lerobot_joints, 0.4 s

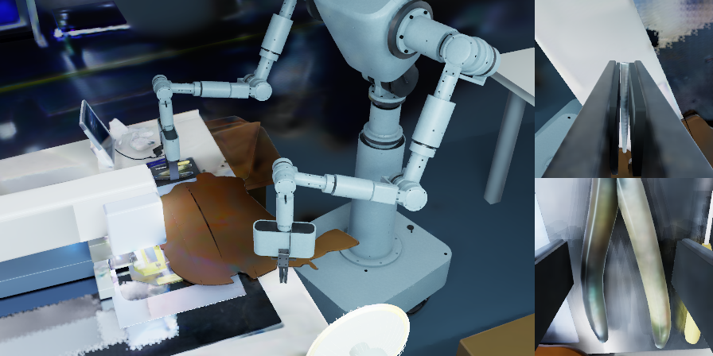R joints 148 -93 -68 -74 -14 101 -1, 587 -392 26, 0 0 -100, -33 -94 0, 62. L joints -147 -84 124 -84 -20 104 -81, 655 310 99, 0 1 -100, 73 -68 0, 5. Base. Head -15 53. Camera 1479 1306 1367, -49 -64 -59, -79 61 0
{"right_j1.pos": 148.5, "right_j2.pos": -93.1, "right_j3.pos": -68.2, "right_j4.pos": -74.3, "right_j5.pos": -13.6, "right_j6.pos": 101.2, "right_j7.pos": -1.2, "right_grip.pos": 71, "left_j1.pos": -146.5, "left_j2.pos": -84.4, "left_j3.pos": 124.0, "left_j4.pos": -83.7, "left_j5.pos": -19.8, "left_j6.pos": 104.0, "left_j7.pos": -81.1, "left_grip.pos": 5, "forward.pos": 0.0, "left.pos": 0.0, "turn_left.pos": 0.0, "pan.pos": -14.8, "tilt.pos": 52.6}

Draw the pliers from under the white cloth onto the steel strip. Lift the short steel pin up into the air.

{"right_j1.pos": 149.3, "right_j2.pos": -93.5, "right_j3.pos": -68.9, "right_j4.pos": -76.9, "right_j5.pos": -14.1, "right_j6.pos": 104.8, "right_j7.pos": -1.2, "right_grip.pos": 41, "left_j1.pos": -146.5, "left_j2.pos": -84.4, "left_j3.pos": 124.0, "left_j4.pos": -83.7, "left_j5.pos": -19.8, "left_j6.pos": 104.0, "left_j7.pos": -81.1, "left_grip.pos": 0, "forward.pos": 0.0, "left.pos": 0.0, "turn_left.pos": 0.0, "pan.pos": -14.8, "tilt.pos": 52.6}
